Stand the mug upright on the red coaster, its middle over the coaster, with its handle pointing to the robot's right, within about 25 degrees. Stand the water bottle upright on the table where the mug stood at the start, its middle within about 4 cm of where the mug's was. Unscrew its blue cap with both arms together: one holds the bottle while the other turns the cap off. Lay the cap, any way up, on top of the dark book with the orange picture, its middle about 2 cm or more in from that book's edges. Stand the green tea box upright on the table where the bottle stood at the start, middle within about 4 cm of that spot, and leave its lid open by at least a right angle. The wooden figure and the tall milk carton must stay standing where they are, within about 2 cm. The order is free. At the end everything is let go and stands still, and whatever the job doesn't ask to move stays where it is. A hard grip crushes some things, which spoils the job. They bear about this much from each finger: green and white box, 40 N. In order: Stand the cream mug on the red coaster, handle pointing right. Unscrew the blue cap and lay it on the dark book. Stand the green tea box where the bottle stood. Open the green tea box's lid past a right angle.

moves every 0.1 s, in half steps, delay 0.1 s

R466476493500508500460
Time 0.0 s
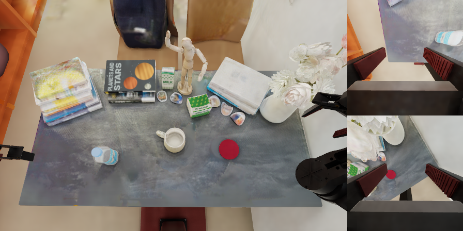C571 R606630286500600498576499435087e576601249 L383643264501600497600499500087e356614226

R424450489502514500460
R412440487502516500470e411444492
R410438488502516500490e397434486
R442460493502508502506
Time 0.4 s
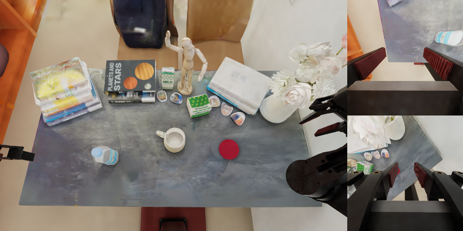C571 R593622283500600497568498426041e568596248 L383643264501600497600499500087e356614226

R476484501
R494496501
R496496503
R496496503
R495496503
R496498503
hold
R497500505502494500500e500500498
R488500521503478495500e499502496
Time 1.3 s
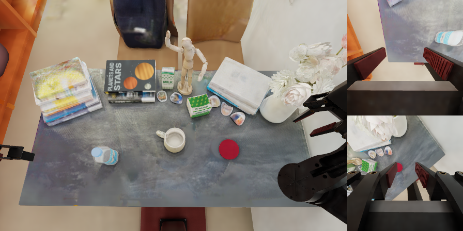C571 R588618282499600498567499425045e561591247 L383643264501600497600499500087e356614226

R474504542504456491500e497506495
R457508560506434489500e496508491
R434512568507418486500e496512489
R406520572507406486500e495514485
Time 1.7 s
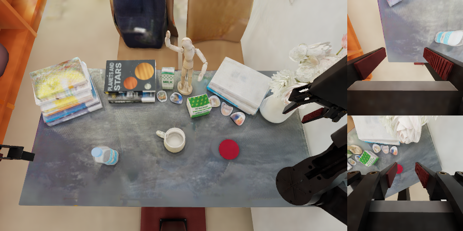C571 R581619292506600504589497455045e560592246 L383643264501600497600499500087e356614226

R380530565505396487500e495516485
R357544549502390487500e496516482
R338558527498386488500e496516482
R331574499494388491500e498518482
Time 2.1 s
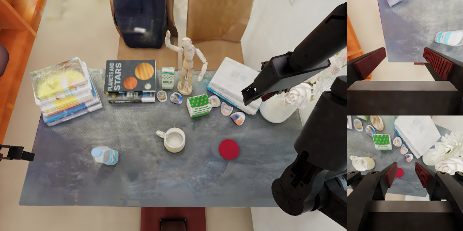C571 R555626305508599513594488532045e560596242 L383643264501600497600499500087e356614226

R332586469489392494500e501518484
R343594442485398497500e501516484
R364598421483408497500e501516484
R388596408481422498500e503514485
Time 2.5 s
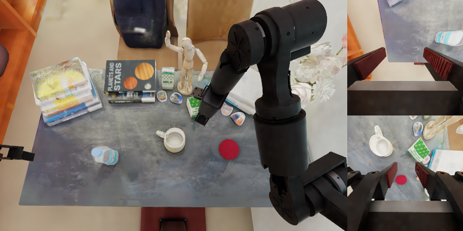C571 R522644298503600509542491590045e560599239 L383643264501600497600499500087e356614226

R414586407482436500500e504512489
R438572417484448501500e504512489
R458554435486462501500e502508491
R478532460492480500500e501504496
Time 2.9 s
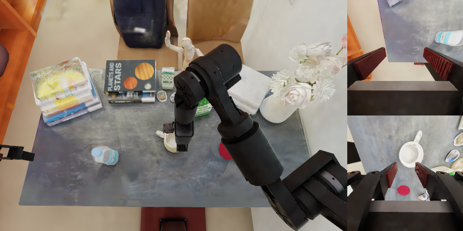C571 R505661281501600497498503600045e560602236 L383643264501600497600499500087e356614226

R493512485498494500500e502502498
R499502496
hold
hold
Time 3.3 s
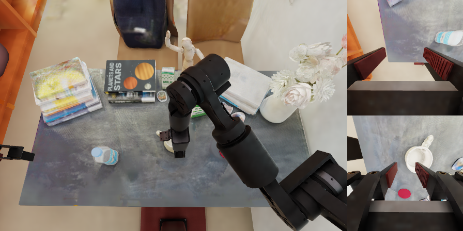C571 R503664277501600495492505600045e560602236 L383643264501600497600499500087e356614226

hold
R494512501500500500485
R492524502500500500485
R492528500500500500490
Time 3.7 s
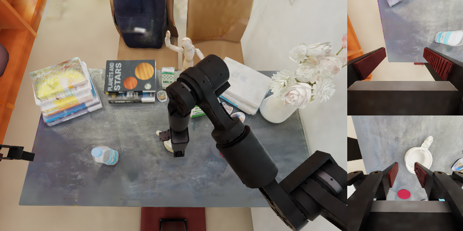C571 R503665277501600495492505600034e560602236 L383643264501600497600499500087e356614226

R496516499e513494514
R498516498e518494517
R500524500
R500528500
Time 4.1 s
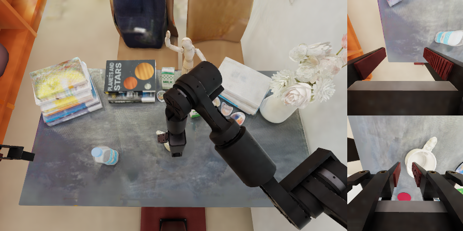C571 R501670277501600495491505600029e562603237 L383643264501600497600499500087e356614226

R500518498
R502518498
R500522500e515498511
R500526498e517496513
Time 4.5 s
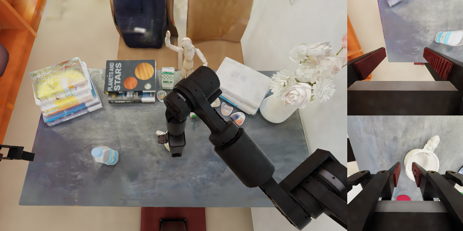C571 R501674276500600495492505600029e563604236 L383643264501600497600499500087e356614226

R504520499
R502506500500500500471
R502502500500500500471
R500500500500500500482
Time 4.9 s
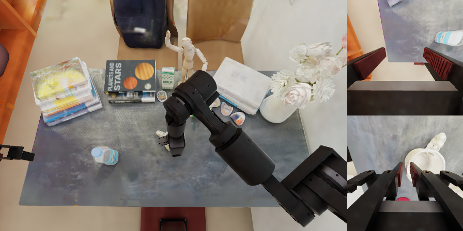C571 R501677276501600495491505599012e565604238 L383643264501600497600499500087e356614226

R500500500500500500495
R500500500500500500495
R500500500500500500495
R500480500
R500462500
R498448500
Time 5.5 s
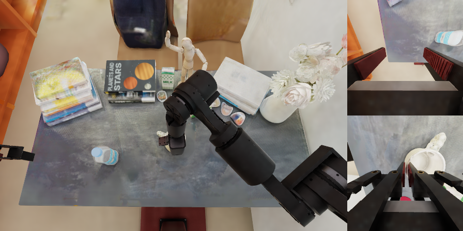C571 R502676276501600494491506599006e565603238 L383643264501600497600499500087e356614226

R498440500e501470524
R498462502e504478520
R499488504
hold
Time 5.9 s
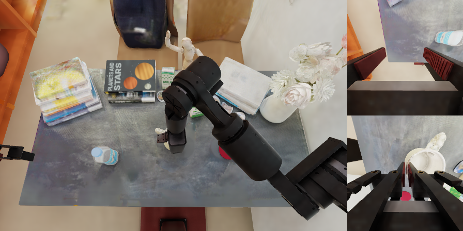C571 R501667276501600494492506600006e565600241 L383643264501600497600499500087e356614226

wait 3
Re498498500
R502500500500506500495e500500500
R504500501500512500495e502504498
R505500503500518500495e501506496
R507500503500524500495e503510495
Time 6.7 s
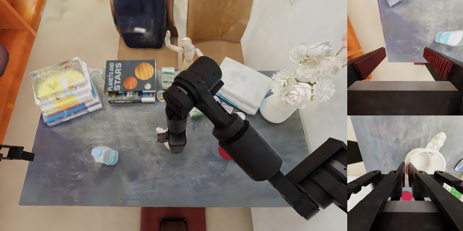C571 R502667276500600495498505600006e566600241 L383643264501600497600499500087e356614226

R509498504500530502495e505514495
R511500506500534502495e509516492
R513500505498538502495e509518492
R516500507498544502495e508518490
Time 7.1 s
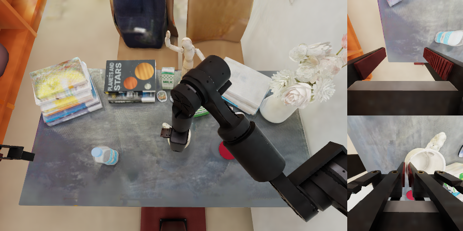C571 R504666278498600495522505597006e567603240 L383643264501600497600499500087e356614226

R518500509500548502495e510520488
R522502508500550502495e510522488
R526504509498554502495e511522485
R531504510498556500495e511522485
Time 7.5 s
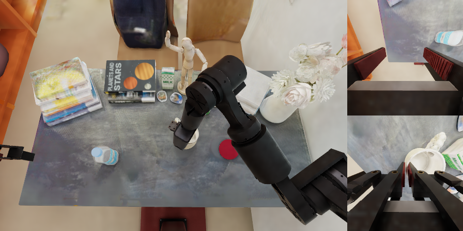C571 R508666280495600497557505582006e569607237 L383643264501600497600499500087e356614226

R533504512498558500495e511522485
R537504513498562500495e513524485
R541504512498564500495e515524483
R543504512498564500495e514526481
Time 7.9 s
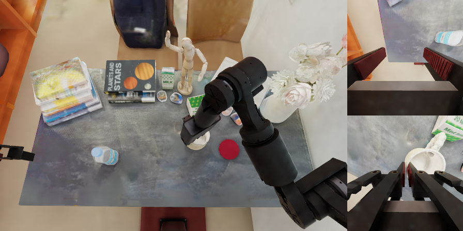C571 R515667282494600498588506547006e571612234 L383643264501600497600499500087e356614226

R547506511498564500495e514526481
R551506510498564500495e516524480
R553508508498564500495e516524480
R553508508498564500495e514522481
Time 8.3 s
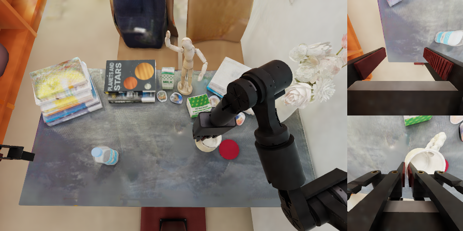C571 R525667284494600500600506500006e574616231 L383643264501600497600499500087e356614226

R555506507498562500495e514520481
R556508505500560498495e515520483
R554508503500558498495e513518483
R553508501498554498495e513516483
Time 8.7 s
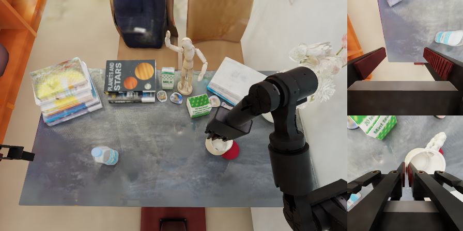C571 R536669286495600502588506454006e577620227 L383643264501600497600499500087e356614226

R551506500498550498495e511516485
R547506499500546498495e511514485
R542506498500542500495e511514484
R540504496500536500495e509512486
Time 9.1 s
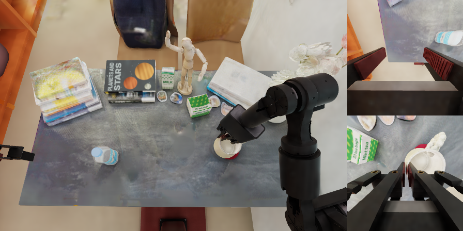C571 R546670286497600503565505424006e579623224 L383643264501600497600499500087e356614226

R534504497500530498495e508510490
R526504497500524498495e507506493
R520502498500518500495e505506493
R512502500500510500495e503504495
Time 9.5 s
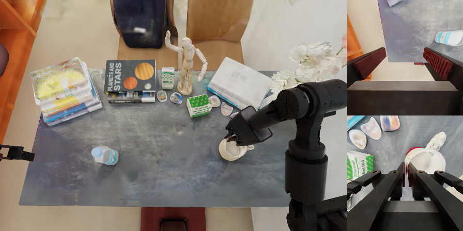C571 R552671285498600504548504412006e581625222 L383643264501600497600499500087e356614226

R504502499e502502498
hold
hold
hold
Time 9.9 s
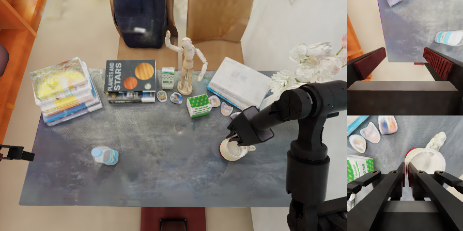C571 R553671285498600504545504411006e581625222 L383643264501600497600499500087e356614226

hold
R502512500
R500524500
R500528500
R500518500e527506503
R500512498e532504508
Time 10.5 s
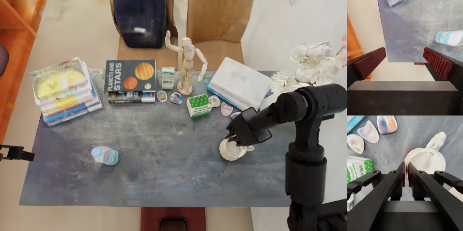C571 R553674285498600504544504410006e582626220 L383643264501600497600499500087e356614226

R502512500
R502508500500498500521
R500504500500500500521
R500500500500500500518
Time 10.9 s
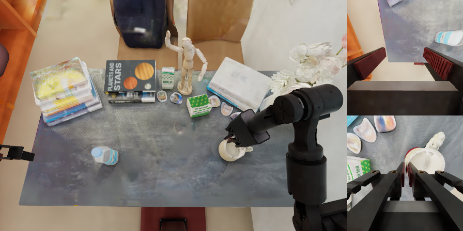C571 R553676285498600504544504411015e586627221 L383643264501600497600499500087e356614226

hold
hold
hold
hold
R500474500500500500540
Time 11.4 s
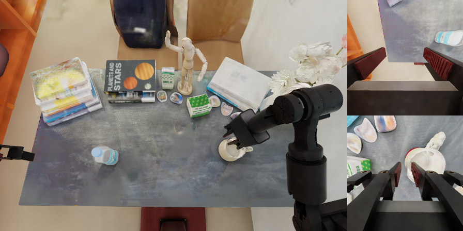C571 R553676285498600504545504411026e585627221 L383643264501600497600499500087e356614226

R500450500500500500540
R498430502502500500540
R500420502500500500529e504470548
R501414504500500500517e503466555
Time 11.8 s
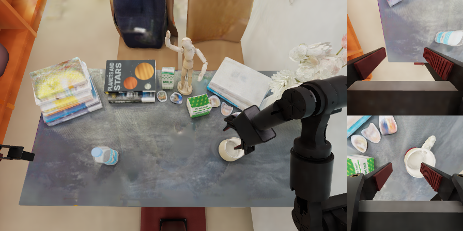C571 R553666284499600503545503411073e584624226 L383643264501600497600499500087e356614226

R501412506502500500508
R499450504
R498486502
hold
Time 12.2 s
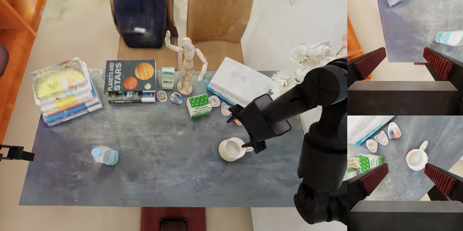C571 R553652285499600504545504411084e584618234 L383643264501600497600499500087e357614227

hold
L524504505500510500500e512500508
L586508519500536498500e541498531
L655512530501564496500e576494554
L699510525503582495500e603488565
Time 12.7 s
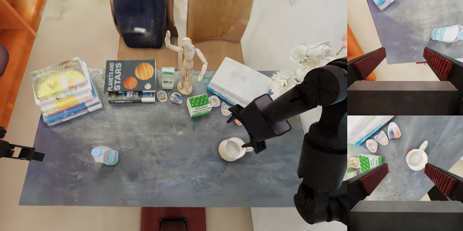C571 R553652285499600504545504411084e584618234 L394644267501600496598499482087e362613230

L704506512506584499500e611480563
L674502502507572503500e598476552
L612498498507546503500e566480534
L544498497502518500500e527492513
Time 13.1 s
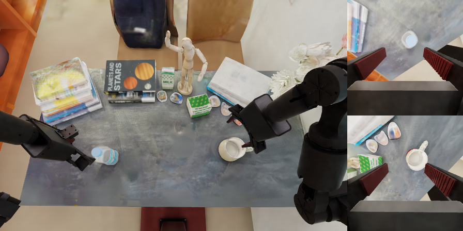C571 R553652285499600504545504411084e584618234 L432645269501600500574499433087e381610242

L510500498
hold
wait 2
L500512502500500500460
L500524502500500500460
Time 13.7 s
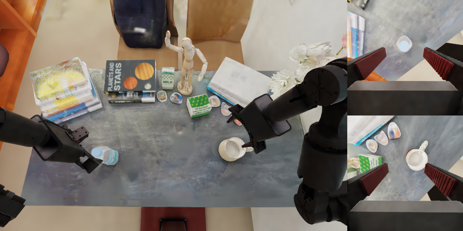C571 R553652285499600504545504411084e584618234 L435645269501600500571500429083e384609243

L500528502500500502467
L500528500500500502487
L500528500
L498528500500500500505
